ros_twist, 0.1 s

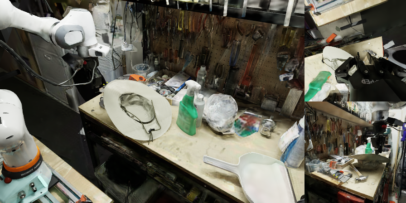R 386 30 176, -1 -2 -100, 28 96 -2, 35. Camera -127 -695 693, 65 49 -58, 60 -80 0

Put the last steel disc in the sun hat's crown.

twist: {linear: {x: -0.003, y: 0.075, z: -0.122}, angular: {x: -0.05, y: 0.01, z: 0.15}}
gripper: {position: 0.035}
